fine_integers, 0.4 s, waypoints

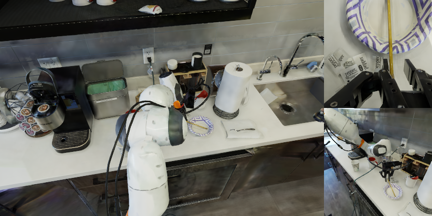R 630 -240 55, -14 -33 -94, -95 32 3, 29. Camera -137 -14 1008, 68 -8 -73, -13 -99 -1
63032,-24006,5535,16508,-22869,2712,2893

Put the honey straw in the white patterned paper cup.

63612,-24090,4858,16640,-23103,2891,2949
